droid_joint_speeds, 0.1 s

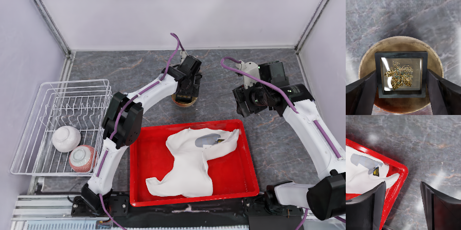R joints 13 74 69 -49 -9 -13, 299 -212 199, 52 30 -80, 50 -87 0, 56. L joints -37 134 113 -37 -15 -23, 458 -8 59, 55 -11 -83, -18 -98 1, 69. Camera -152 15 957, 48 3 -87, 0 -100 -3

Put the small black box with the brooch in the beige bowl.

[0.00, 0.00, 0.00, 0.00, 0.00, 0.00, 0.34, -0.01, -0.01, -0.01, 0.01, -0.01, -0.01, 0.67]
